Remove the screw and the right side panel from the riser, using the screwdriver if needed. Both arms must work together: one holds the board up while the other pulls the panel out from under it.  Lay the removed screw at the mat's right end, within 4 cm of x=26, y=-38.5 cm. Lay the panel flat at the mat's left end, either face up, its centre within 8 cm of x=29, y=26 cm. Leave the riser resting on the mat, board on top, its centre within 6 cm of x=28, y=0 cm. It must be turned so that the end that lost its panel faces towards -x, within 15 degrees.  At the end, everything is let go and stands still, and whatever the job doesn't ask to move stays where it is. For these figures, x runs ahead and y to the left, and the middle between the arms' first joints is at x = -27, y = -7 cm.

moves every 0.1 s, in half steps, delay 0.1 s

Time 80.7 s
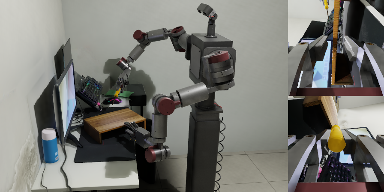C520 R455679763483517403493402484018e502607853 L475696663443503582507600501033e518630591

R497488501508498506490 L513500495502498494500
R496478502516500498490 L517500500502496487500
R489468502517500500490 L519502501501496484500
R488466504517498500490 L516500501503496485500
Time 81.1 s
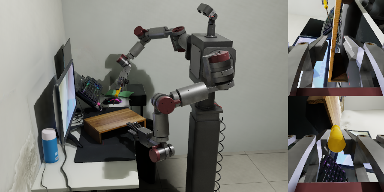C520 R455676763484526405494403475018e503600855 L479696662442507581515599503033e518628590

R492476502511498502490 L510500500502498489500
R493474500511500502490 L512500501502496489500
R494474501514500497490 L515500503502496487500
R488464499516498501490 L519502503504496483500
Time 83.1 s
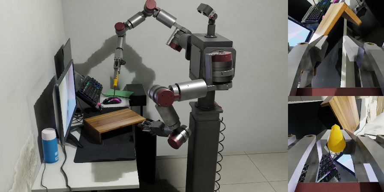C520 R453654760492573432493431428018e509550834 L496697665442532574563576517033e514618585

R514494476514494500490 L515502503502496487500
R515496474514494500490 L515502503503496485500
R515496474513494502490 L515500503502498487500
R512494475513494502490 L513500502503498488500
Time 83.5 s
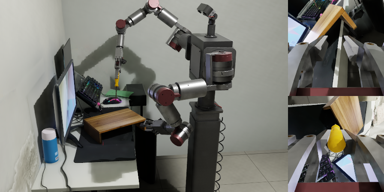C520 R456653754494580440496439421018e511545823 L500698666443537574571568520033e514616584

R514496476513494502490 L512500503503496488500
R514496476513492502490 L511502505503496488500
R515496474514492500490 L511502505505496489500e504502483
R515496474514494500490 L509502504505496489500e506502480
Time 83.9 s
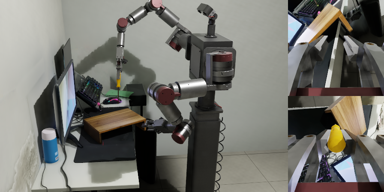C520 R459653750497584446499446416018e513542815 L502698667444539573575562524033e514615583

R515496474513494502490 L511504502506496487500
R510498482511496502490 L508502503503498492500
R510498482511496502490 L504502505504498493500
R512498479512494501490 L503502507508498491500
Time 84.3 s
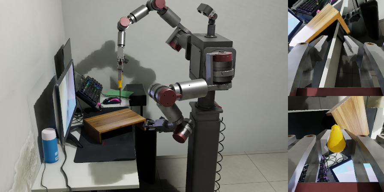C520 R462652746497588453501453412018e515540805 L504698667446541574579555528033e515615581

R512496475513494502490 L504504508508498491500
R514498476513494502490 L504504508508496491500
R515498474513492502490 L504504508508496491500
R510498482509496501490 L503504507506498495500
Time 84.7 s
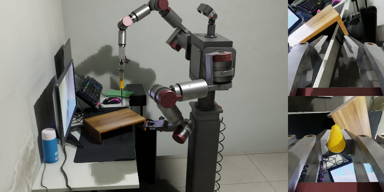C520 R465652740499593462506462408018e518539796 L504699669447540575582547534033e516617581

R510498482510496500490 L503504507506498495500e509512487
R512498479512494501490 L502504508510496492500e510514485
R515498474513494502490 L502506508511496491500
R517498475514494500490 L503506509510498492500
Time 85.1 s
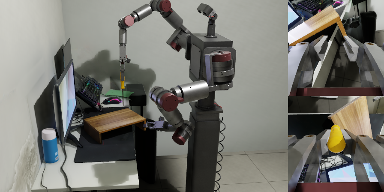C520 R466650736499595468508469405018e520540789 L504699671447538576583541538033e516619580

R517498475514494500490e504512469 L503504509510498492500
R511500483509496501490e499508487 L501504506506498495500
R510498482509494501490 L503504507506498495500
R512496479512494501490 L502504508508496491500
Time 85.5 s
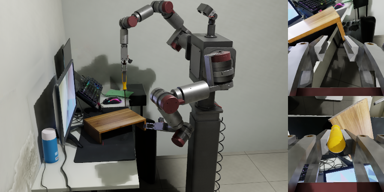C520 R468650733499597477511477403018e522542783 L504700672447536577584534542033e517621580

R514498476512494501490 L503504509510496492500
R514500476512494501490 L503504509510496492500
R513500477512494501490 L504506508508498491500
R512500482510496500490e493518486 L503504507506498495500
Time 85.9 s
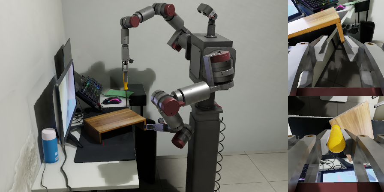C520 R472649728500599484515485402018e523545777 L505701674447533578585526546033e518623580

R511500483510496500490e490518490 L501502506505498496500e507512493
R508498484509494501490 L503504507506498495500e508512491
R507498486507496500490 L501504506506498495500
R509500487507498500490 L502504504506498495500
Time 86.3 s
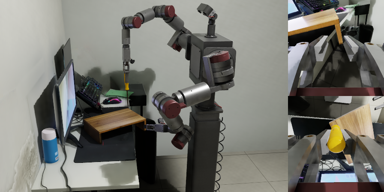C520 R473649725500600491517491402018e522549773 L505701675447532579585521549033e519625580

R508500488507498500490 L502502504506498495500
R508500488507496500490e491518492 L502502504505498496500
R508500488e489518495 L501502506
R504500491503498499490 L502502504504498498500
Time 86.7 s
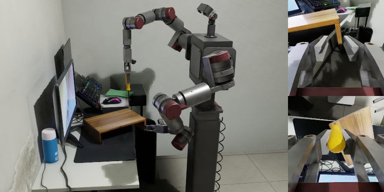C520 R475648722500600496519496402018e521553769 L505701676447531579585516550033e520627580

R503500492504498501490 L501502503505498496500
R506500492 L501502503
R504500493504498501490 L501502503501500498500
R503500495 L502502501502500497500
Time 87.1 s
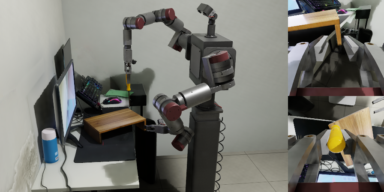C520 R475648721500600498520498402018e521555768 L505702677447530579585514552033e520628580

R503502495 L502502501
R502500497501508498490 L501502503504498498500
R501500498501516498490 L501502506505498496500
R501502498500518500490 L503502507505498496500
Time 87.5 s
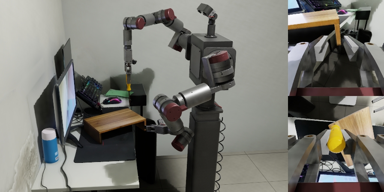C520 R476648721501600499513499401018e520557767 L505702677447529580584510553033e520629580

R500500500500518500490 L501502506505498496500
R500500500500518500490 L502504504505498496500
R498500499500518500490 L502502504505500496500
R498500499502518501490e489504509 L502502504505500496500
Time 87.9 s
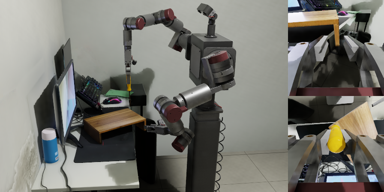C520 R476648721500600499500499400018e520557767 L505702678447528580584506554033e521630581

R500500500500518500490e489502512 L501502506505498496500
R499500502500518500490 L501504506503498495500
R499498502500518500490 L502502504503498495500
R501500498500516500490 L501502503505498496500
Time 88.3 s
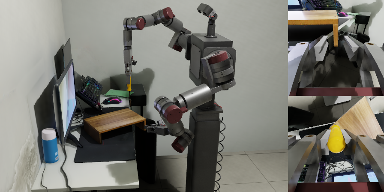C520 R476649721500600500487500401018e519558768 L506702679447527580583501555033e521631581

R500500500500554500490
R498500499499590502490e496498507 Le508506488
R498500499499598502490e496498507 Le507504486
R498498499500596500490
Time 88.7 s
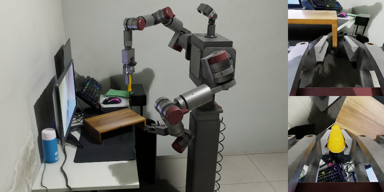C520 R476649720500600499428499431018e519558768 L506703680447526580583499556033e522632581

R500500500500598500490
R500500500500598500490
R500500500500552500490
R500500500500510500490
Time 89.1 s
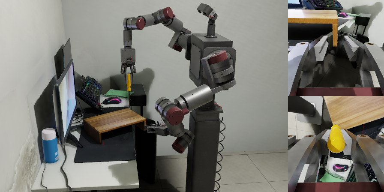C520 R476649721500600499403500476018e519557768 L506703680447526580583499556033e522632580

hold
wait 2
R499502502500492500490 L493496510
R498502503500484500490 L485494519
R498504503500484500490 L481494521
